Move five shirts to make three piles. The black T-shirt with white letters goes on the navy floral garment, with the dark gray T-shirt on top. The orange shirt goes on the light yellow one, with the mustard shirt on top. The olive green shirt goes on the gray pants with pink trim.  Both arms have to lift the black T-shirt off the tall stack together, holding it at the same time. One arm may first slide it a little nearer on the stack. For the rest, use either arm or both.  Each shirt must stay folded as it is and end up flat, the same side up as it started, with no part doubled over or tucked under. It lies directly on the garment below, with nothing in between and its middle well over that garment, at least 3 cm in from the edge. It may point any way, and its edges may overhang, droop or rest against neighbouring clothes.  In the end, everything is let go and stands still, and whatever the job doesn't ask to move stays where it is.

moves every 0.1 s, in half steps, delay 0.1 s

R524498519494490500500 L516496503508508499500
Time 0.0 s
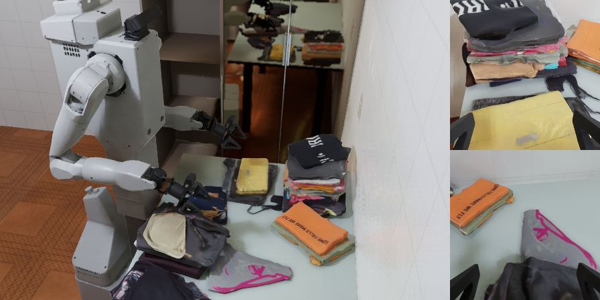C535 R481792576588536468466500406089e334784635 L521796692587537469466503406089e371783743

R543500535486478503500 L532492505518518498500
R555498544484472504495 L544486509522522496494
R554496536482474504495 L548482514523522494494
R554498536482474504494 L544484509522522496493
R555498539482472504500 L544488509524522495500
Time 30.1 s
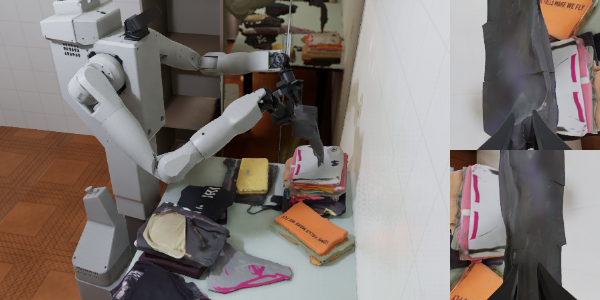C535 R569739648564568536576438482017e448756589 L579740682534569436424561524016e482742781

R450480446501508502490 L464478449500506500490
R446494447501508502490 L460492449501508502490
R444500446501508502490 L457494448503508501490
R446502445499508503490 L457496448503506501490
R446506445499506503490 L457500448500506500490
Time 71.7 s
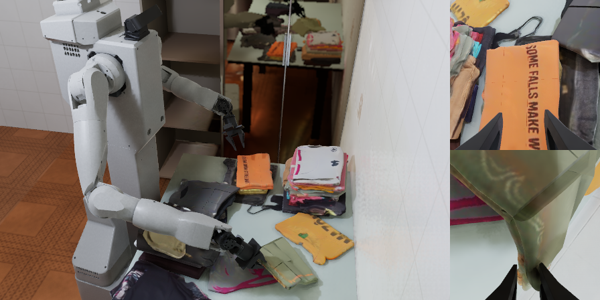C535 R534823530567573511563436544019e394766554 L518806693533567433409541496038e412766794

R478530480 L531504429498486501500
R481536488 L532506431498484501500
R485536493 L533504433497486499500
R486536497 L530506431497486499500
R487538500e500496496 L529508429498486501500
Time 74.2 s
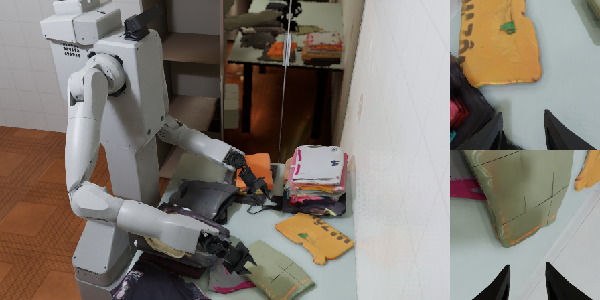C535 R523817522567573512562436545032e384759545 L544824617558570457421533449038e428790709

R497494503 L508498480500496500500
R497494503 L508500482500494500500
R496496501 L508500482
R496496501 L505496479
R496498501 L508496482500496500500
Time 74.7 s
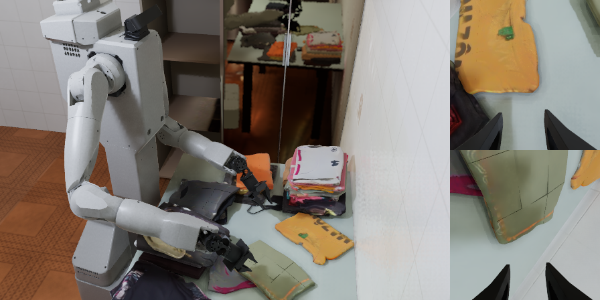C535 R523814522567573512562436545032e383758544 L545825613558570459423533446038e428789703

R496498501e496490489 L508496486
R497498503e496488489 L505496483
R493498498 L507496485497498499500
L505496490
L502496493e506498500
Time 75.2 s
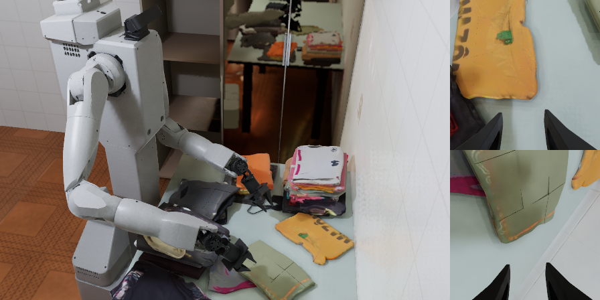C535 R522813521566574512563436545032e382757542 L546826610559570460423533444038e429788699

R499504503 L502494495e508500504
R499504503 L503494497
R499504503 L505498502
L504500505
hold
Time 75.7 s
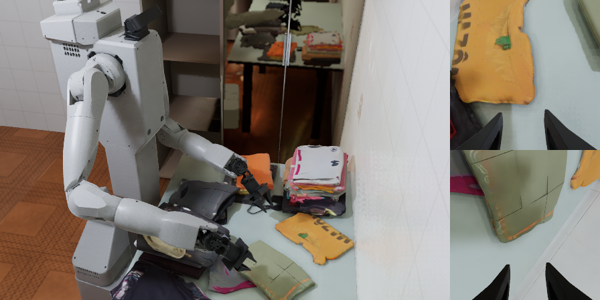C535 R522813522566574512563436545032e382756542 L546825608559569459424532444038e429788699

hold
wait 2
L514514491
L523530481502498499500
L526536473
L524530466498498501500
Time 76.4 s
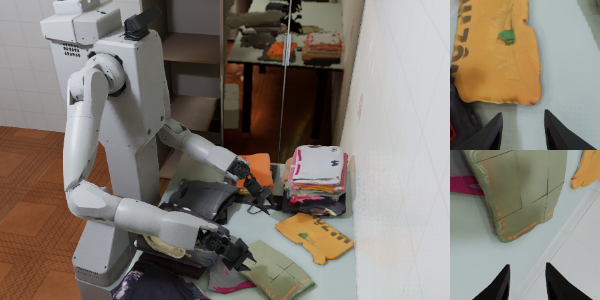C535 R522813522566574512563436545032e382756542 L550830609560570462425534444038e432787697

L520524461
L520524463496498501500e538484482
L521526469e543486489
L525526476
L528530490
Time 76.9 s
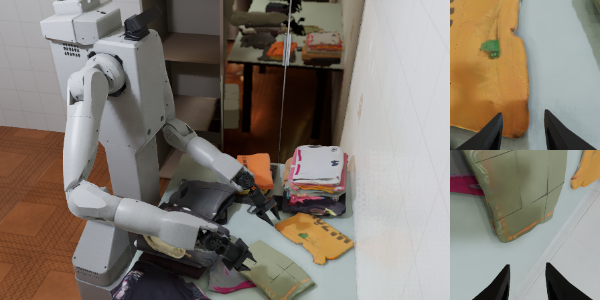C535 R522813522566574512563436545032e382756542 L555838600560570461425532442038e439784691

L523532487500498500500
L514530486
L508526482e531488497
L503518486e528492507
L508512499
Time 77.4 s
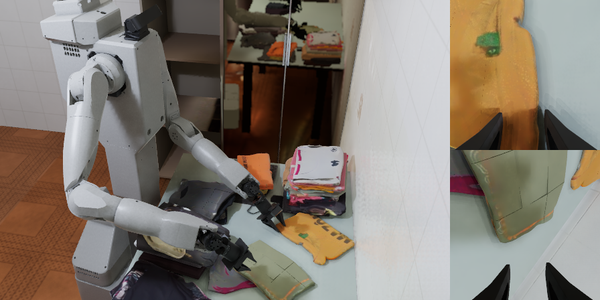C535 R522813522566574512563436545032e382756542 L559845598560570462426532441038e446780688

L511508513
L507508512
L500506506502498499463
L500506504502498499463
L496508501501500502478
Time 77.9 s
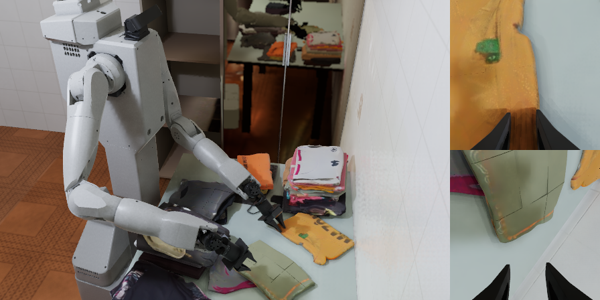C535 R522813522566574512563436545032e382756542 L561845598561569461426533441016e448780688

L500508506501498502492
L500506506501498502492
L500506506503498501492
R524510514493502505500 L490496508502502499492
R547522530488504509500 L478488510500506500492
R560516542489504506500 L474488510500508500492e496518546
